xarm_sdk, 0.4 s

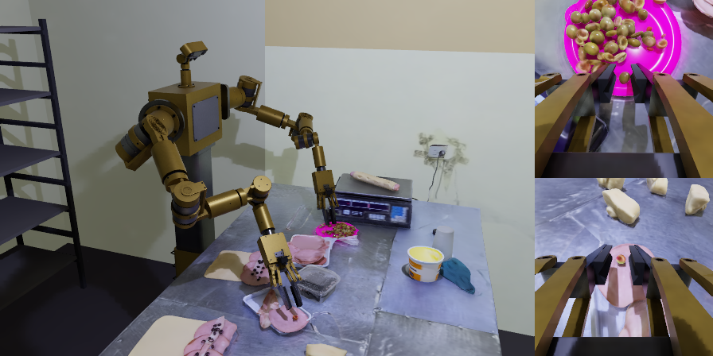R 597 -579 69, 53 -55 -64, -71 -70 1, 23. L 558 114 28, 30 -37 -88, -77 -64 0, 20. Camera 932 -1743 914, -32 88 -34, 94 34 0
right.set_servo_cartesian([596.8, -579.1, 68.7, 179.1, -50.1, -44.9])
right.set_gripper_position(213)
left.set_servo_cartesian([558.3, 113.9, 27.8, 179.9, -28.6, -50.5])
left.set_gripper_position(184)

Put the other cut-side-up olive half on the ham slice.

right.set_servo_cartesian([596.7, -579.0, 68.6, 179.2, -50.1, -44.9])
right.set_gripper_position(216)
left.set_servo_cartesian([558.6, 112.3, 23.9, 179.9, -28.6, -50.7])
left.set_gripper_position(195)
